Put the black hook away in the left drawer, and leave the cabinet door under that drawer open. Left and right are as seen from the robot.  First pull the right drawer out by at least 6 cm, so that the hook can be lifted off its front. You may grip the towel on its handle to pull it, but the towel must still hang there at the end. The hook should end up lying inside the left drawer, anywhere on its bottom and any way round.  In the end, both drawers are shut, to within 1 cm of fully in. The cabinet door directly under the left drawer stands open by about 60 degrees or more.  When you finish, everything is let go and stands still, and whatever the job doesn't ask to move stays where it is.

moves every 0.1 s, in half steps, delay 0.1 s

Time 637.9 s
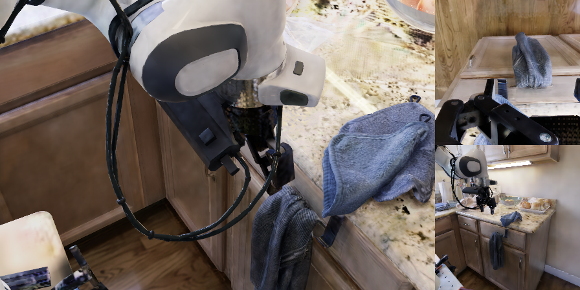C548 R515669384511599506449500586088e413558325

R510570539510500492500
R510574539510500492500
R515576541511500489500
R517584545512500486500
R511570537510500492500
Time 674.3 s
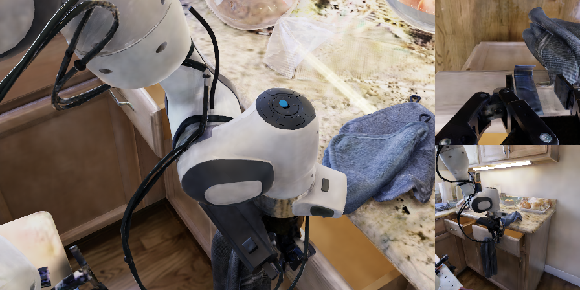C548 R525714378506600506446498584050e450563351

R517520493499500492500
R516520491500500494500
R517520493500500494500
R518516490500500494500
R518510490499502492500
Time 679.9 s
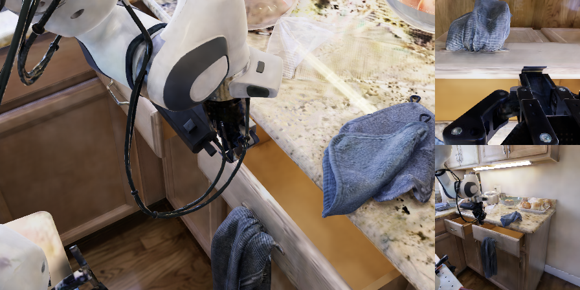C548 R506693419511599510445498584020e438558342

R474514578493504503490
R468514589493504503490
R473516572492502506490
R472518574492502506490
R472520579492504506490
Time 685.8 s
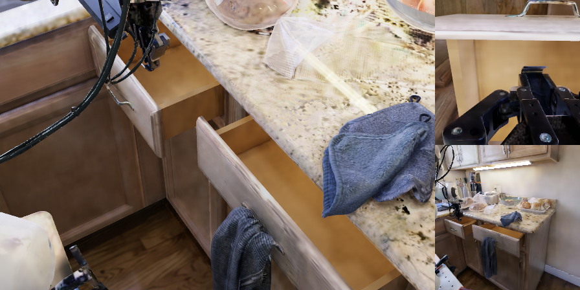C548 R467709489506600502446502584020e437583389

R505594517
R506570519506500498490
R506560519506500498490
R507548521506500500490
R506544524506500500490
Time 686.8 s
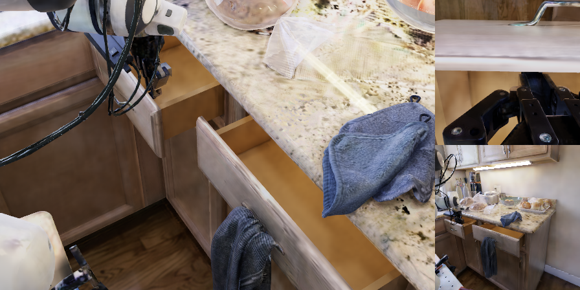C548 R467726488506600501446502584020e438591395

R506536526506500498490
R506530526506500500490
R506524526506500500490
R506518526506500500490
R507514523506500498490
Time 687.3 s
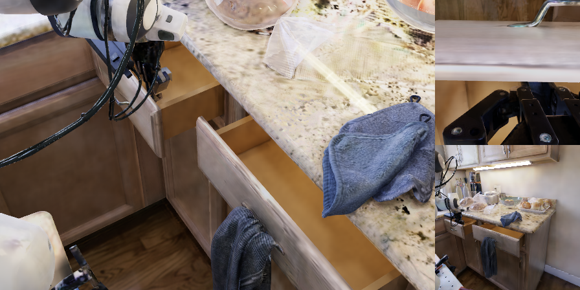C548 R467728489505600501446502584020e438593397

R507514523506500498490
R506514519
R504512514
R503508507
hold
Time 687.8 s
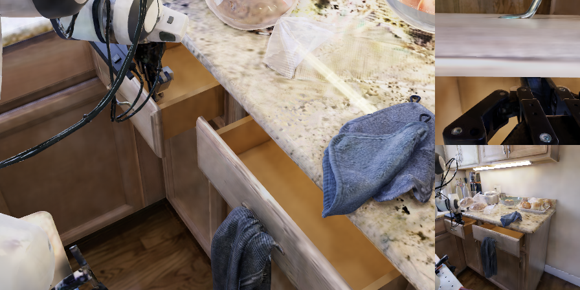C548 R467730492506600504446500584020e439594398

hold
R501494497
R500494496
R500496496
R500496496
R498496494
R498496494
R498496494
R498496494
R498496494500500500524
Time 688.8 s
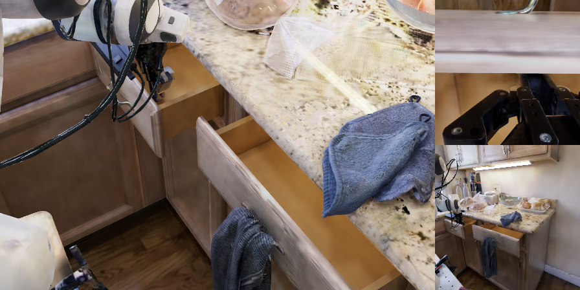C548 R468730492506600504446500584020e439595398

R498496494500500500524
R498496494500500500524
R498498494500500500517
R498498494500500500508
hold
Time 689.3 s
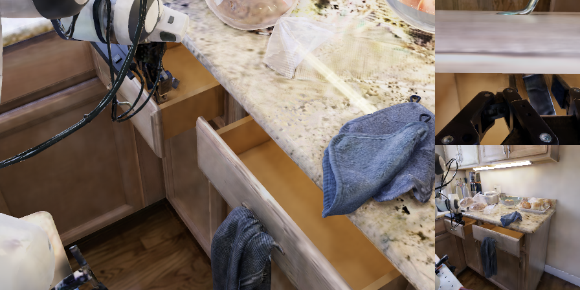C548 R468730492506600504446500584044e439595398

hold
hold
hold
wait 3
R501460502
R499418503
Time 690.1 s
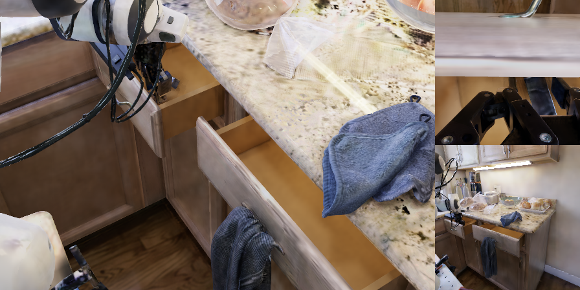C548 R468728492507600505446499584044e438592396

R499380498
R495356489
R489350468
R485354452494500500500
R487402453494500500500
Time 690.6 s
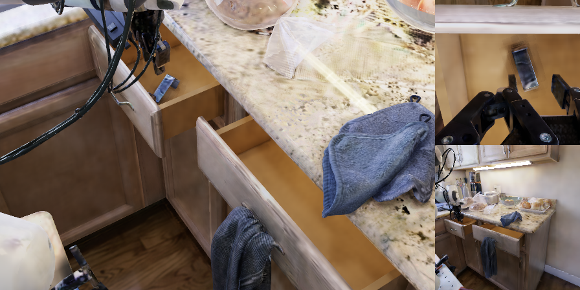C548 R467706493506600507447497585044e437584390

R490446461493500499500
R496482469493500499500
R502504478493498499500
R505508485492500497500
R505504491495500498500
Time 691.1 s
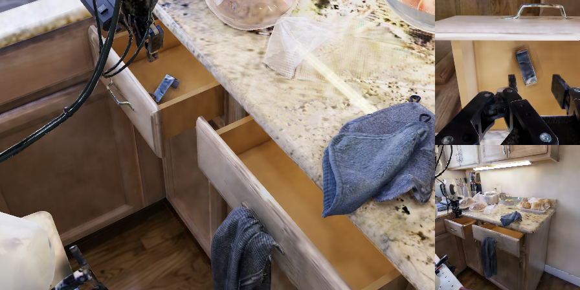C548 R465699489505600506447497585044e436577383

R505500496
R504498500
R503498501
R503496503
R502496506
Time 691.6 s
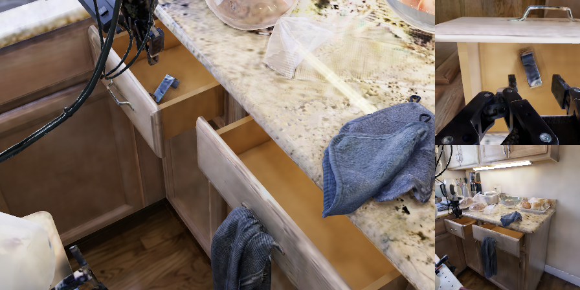C548 R466700487506600505446499584044e436577383

R502496506
R502498504
hold
hold
hold
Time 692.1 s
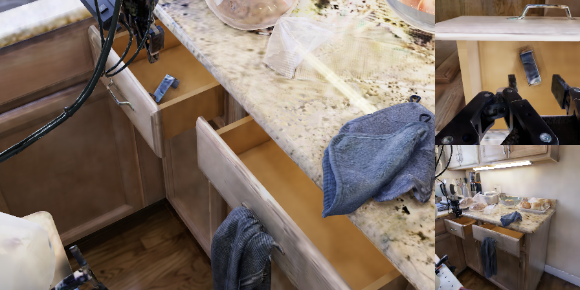C548 R466699488506600505447499585044e435577383

hold
R482504477503498492492
R466504454508498484492
R446504432513498479494
R445500436515498483500
R443500424516498482500
R448504417519500479500
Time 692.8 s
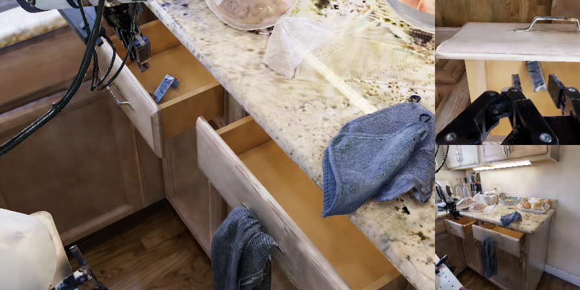C548 R460701480520598508446504584036e430573378

R447510409522500476500
R451534412525498477500
R458554420526498479500
R468570429524498479500
R475554450517498489500
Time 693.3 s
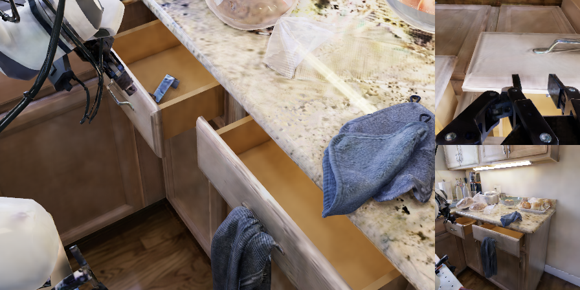C548 R456708468538590520447504585036e424570375

R484564466514498492500
R491574478515496489500
R500590478516496487500
R495582483511496491500
R507568501508496494500
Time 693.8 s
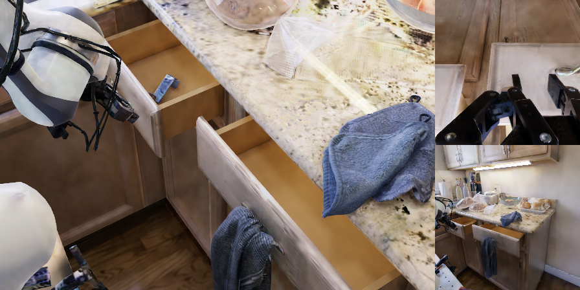C548 R458720461548583528447502585036e416575381

R520554522506496498500
R539536538
R551526546
R560520551500496504500
R577514559500496504500
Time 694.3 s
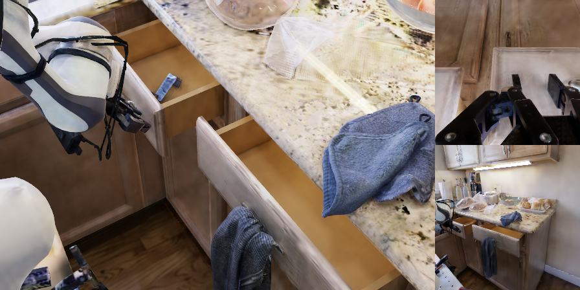C548 R466724466551581530448501585036e413583388

R582512561498496505500
R584512562498496505500
R582514561498494505500
R576514557499494507500
R553514545499494507500
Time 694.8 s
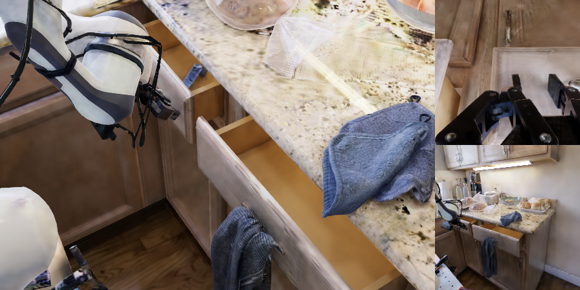C548 R480724475551580530448501586036e419587393

R544514538499494507500
R533514534499494507500
R526514532499494507500
R523514529498494505500
R520514526498494505500
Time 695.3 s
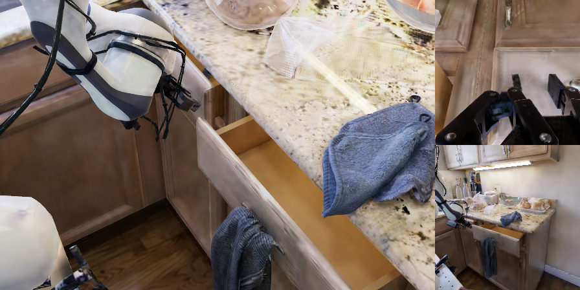C548 R488724480551581530448501586036e426590396

R516514524498494505500
R514514522500494504500
R513514521500494504500
R513514521500494504500
R510514520498494505500
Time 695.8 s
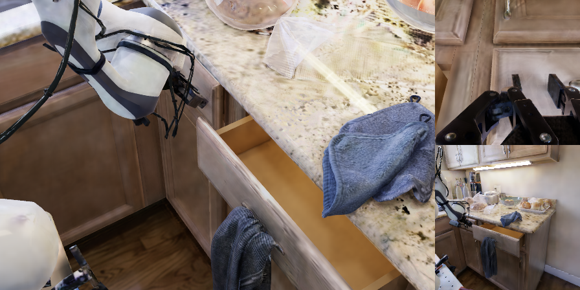C548 R492724482551581530448501585036e429591397

R507512517498494505500
R501512513498496505500
R499512509500496504500
R498510510
R498510510
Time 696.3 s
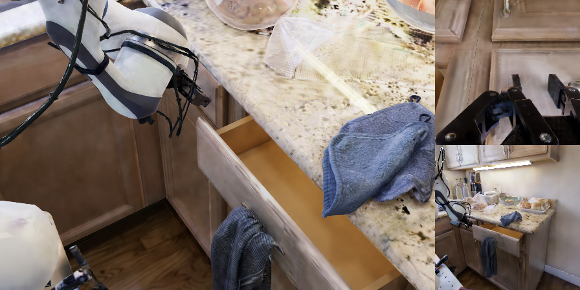C548 R493725483550581530448501585036e431592397

R499510507
R499508507
R500504506
R502502504
R502498504
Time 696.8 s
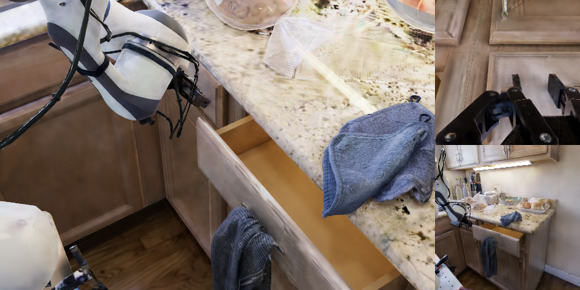C548 R492726484548582530447500585036e431593398

R503498503
R503496503
R503496503
R503496503
R503496503
R503496503
R503496503
R482496482
R458496461
R437496442
R437498442
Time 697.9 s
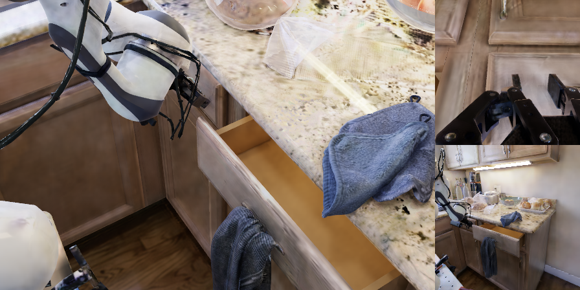C548 R491726483548582532445500583036e429592398

R426500427
R422498416
R418496402
R431496386499506503500
R444494376499506503500
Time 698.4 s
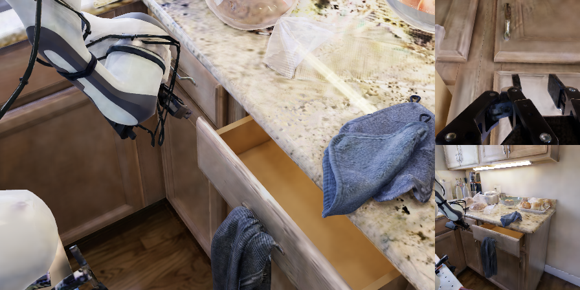C548 R481726474548581532444501583036e419591396

R460494372499508503500
R487492374502508504500e543426443
R505488377502508506500e583414435
R517480380504508505500
R511470411507506506500
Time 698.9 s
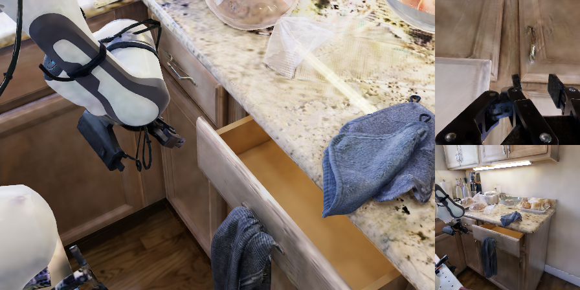C548 R483729453549582528444504583036e421585391

R512468415508506503500e583424424
R510472416508504503500e581430423
R517478404508504503500
R508476421507504501500
R520474440507504501500
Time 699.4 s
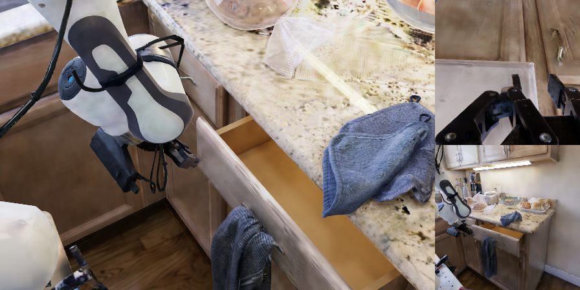C548 R491728441548583528446503584036e436579385

R527474461507502501500e551466446
R531478485506500500500e552478459
R539482499506500500500
R558480519505500496500
R571478535505498496500
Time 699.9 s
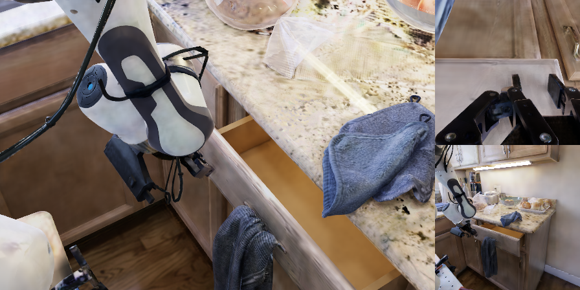C548 R496728439547584528447501585036e445577381

R575482545504498494500e551512492
R557488537e550510490
R548494532
R539496525
R527498523
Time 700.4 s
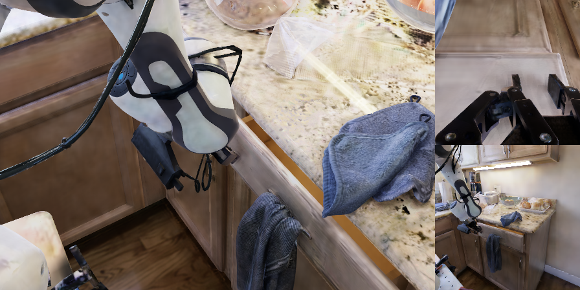C548 R509725446548582530447501585036e452579380

R519500520e521508498
R511500517e520506496
R508500514
R507500512
R506500510
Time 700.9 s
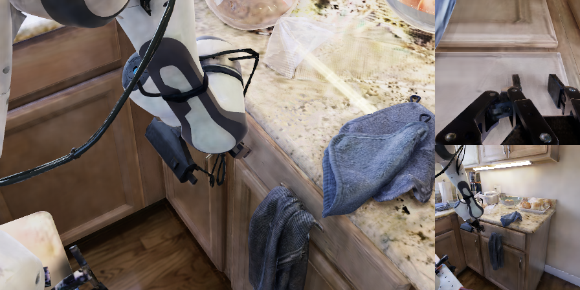C548 R513725449549582530447501584036e456581380

R506500510
R503500507
R500500506
R500498504
R500498504
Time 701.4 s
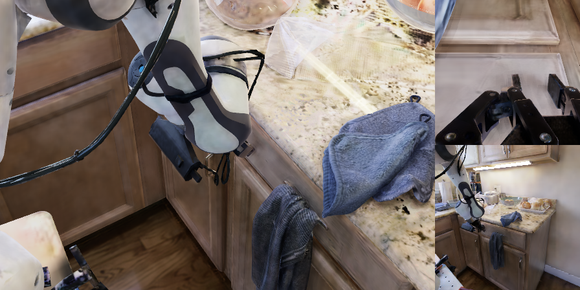C548 R514726450548582530446501584036e457582381

R500496504
R500496504
R500496504
R500496504
R500496504
R500496504
R500496504
R500496504
R500496504
R500496504
R472508501500500500512
R445520497500500500512
R417532493500500500510
R421532487
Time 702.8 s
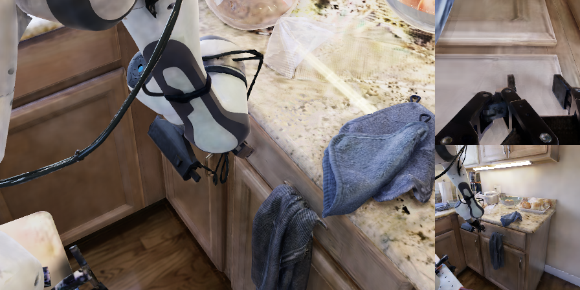C548 R512727451548583531445500584048e457583382

R417544493501502497500e493502505
R420552501502502495500e500512511
R418562506504502494500
R435550499
R445556508505504496500
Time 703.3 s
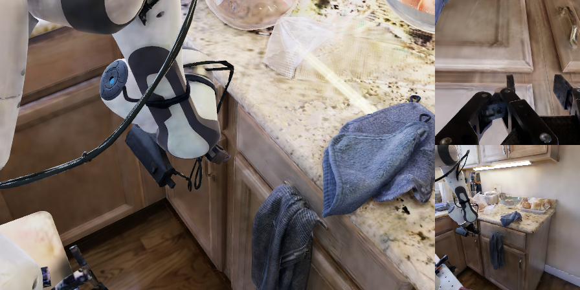C548 R500737454549581531445501584048e458587385

R454558519505502496500
R454568536506502493500e518552534
R459558532507502495500e521546526
R456566535507502495500
R460570534507502495500
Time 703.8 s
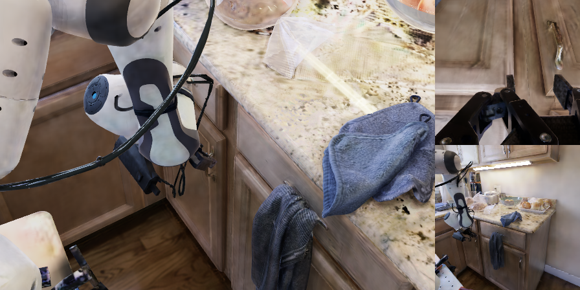C548 R494747460552579532446502584048e460595390

R459574541507502495500
R462560533507500495500e517558525
R466566538507500495500e520568526
R474570541507500495500
R481568538505500496500
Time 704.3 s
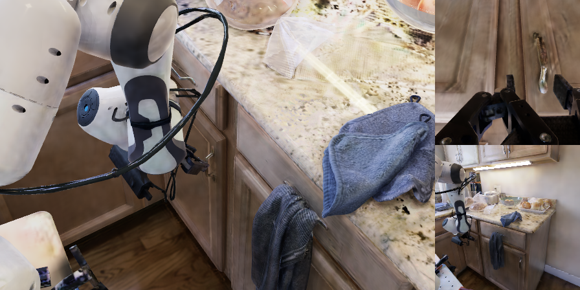C548 R491758468555577533447501585048e463606395

R491566536505498496500
R498558531503496497500e522566512
R501550528503496497500e524558505
R494534518
R495528513
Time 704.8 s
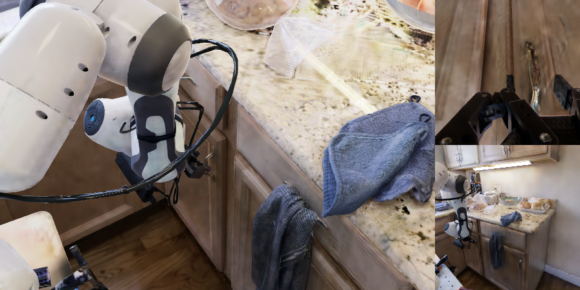C548 R494768473556576534448500585048e467617398

R491522510501494497500
R489518511501494497500
R487518510501494497500e510522498
R486518508501494497500e512522497
R485518506
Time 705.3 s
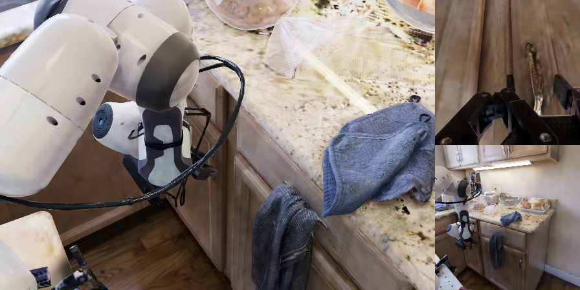C548 R496771476556575534448500585048e469623397

R487518505
R484514504
R478508505
R477504503
R477500501
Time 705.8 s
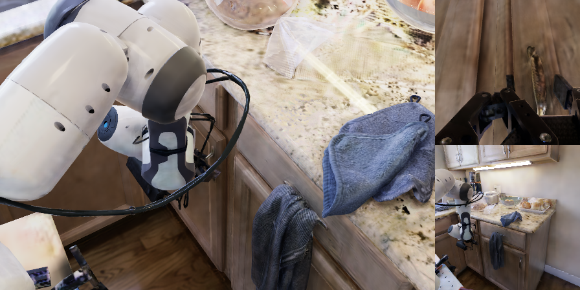C548 R498774476556576534448500585048e471626397

R478498500
R478498500
R480498498
R482500494
R486498493
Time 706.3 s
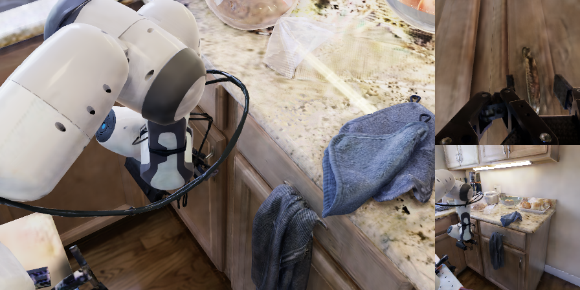C548 R496774477556575536446500584048e471626397

R493498494
R497496497
R499494498
R500494500
R500494500
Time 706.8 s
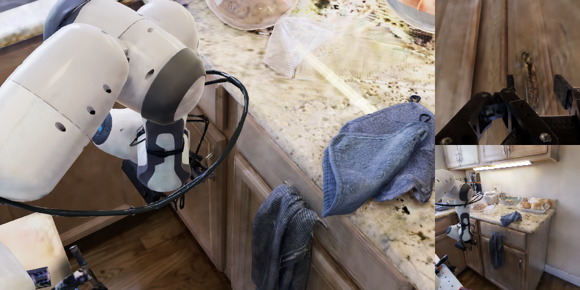C548 R495774476556575536446501584048e471626397

R500492500
R502494499
R502494499
R504494498
R502496499
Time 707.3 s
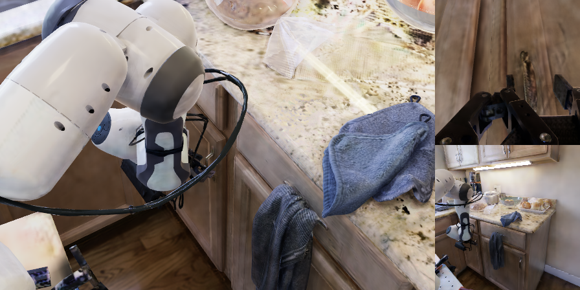C548 R495774477556575536446500584048e471626397

hold
hold
hold
hold
hold
R500502500500500500460
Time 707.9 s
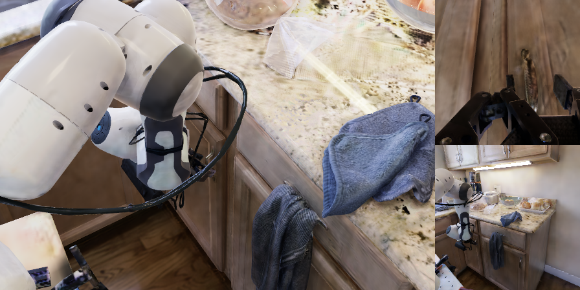C548 R495773476556574536446500584048e470625397

R500502500500500500460
R500502500500500500460
R500502500500500500463
R500502500500500500473
R500502500500500500481
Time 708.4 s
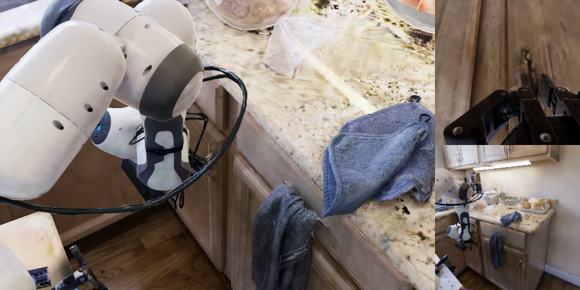C548 R495773476557574536446501584009e470625397

R497502503500500500490
R496500506500500500492
R496500506500500500492
R496502506500500500492
R496502506
R496502506
R496502506
R496502506
R469502493
R442502481
R416502470
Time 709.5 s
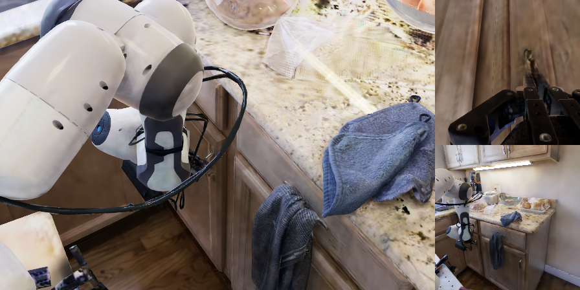C548 R495773475558574535447501585008e470624398

R394502464
R381502463e488482503
R376500467498496505492e494488500
R375500474499496507492
R378500481499494507491
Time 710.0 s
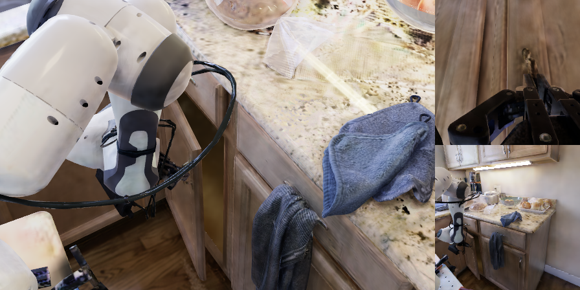C548 R478773469559573534448502585009e466622399

R384500487500494506491
R387500495500496504491e490510508
R390500500e489516509
R396500504
R401500511
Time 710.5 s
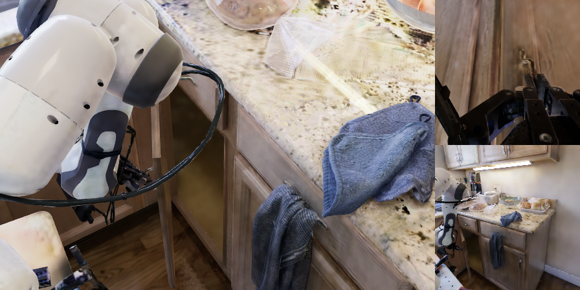C548 R457774467557575534447501585010e462623402

R405500516
R407500517e480530515
R408500523e480534515
R412500528
R415500529
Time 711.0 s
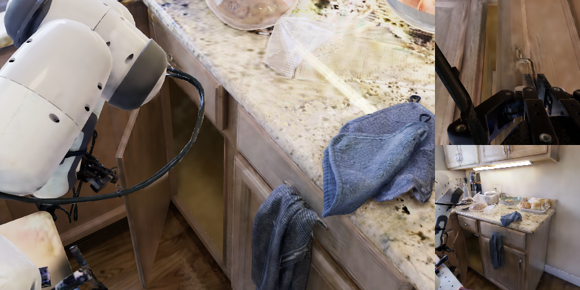C548 R436774470556574536447499585010e456628405

R417500534
R417500539
R423500538
R444500532e480536508
R456500529e485534506
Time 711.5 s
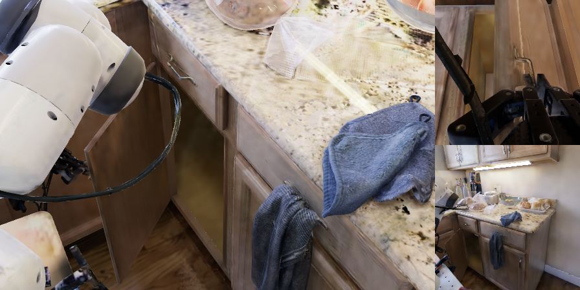C548 R422774476556574537447499584010e449633408

R465500525
R469502524
R472502522
R476502521
R481502517
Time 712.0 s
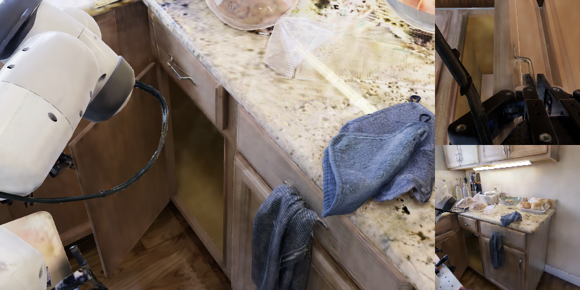C548 R415774480556574537447499585010e446637409

R485502515
R488502512
R488502512
R489502511
R492502508
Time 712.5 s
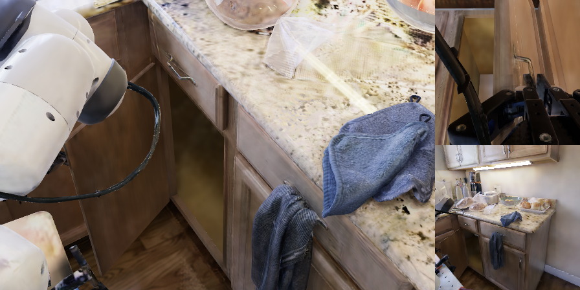C548 R412774483556574537447499585010e443639410

R498502505
hold
hold
R504502498
R506502498
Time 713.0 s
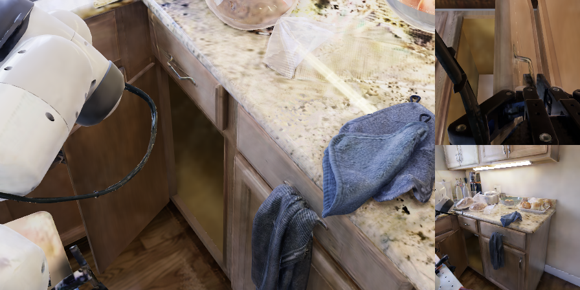C548 R411774483557574536446500584009e442640410

R507502497
R507502497
R507502497
R507502497
R507502497
